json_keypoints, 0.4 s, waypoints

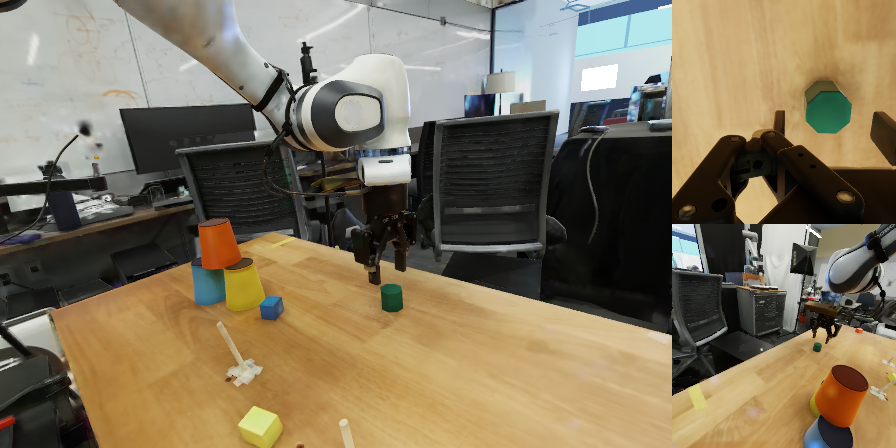R 687 -94 68, -3 0 -100, 100 2 -3, 66. Camera 289 -464 331, 60 75 -29, 76 -64 -10
{"arm": {"points": [690.6, -94.4, 187.6, 644.1, -94.8, 68.9, 730.4, -93.3, 66.5]}}

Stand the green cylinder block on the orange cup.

{"arm": {"points": [691.6, -95.8, 139.4, 648.6, -96.7, 19.7, 732.6, -94.5, 19.0]}}
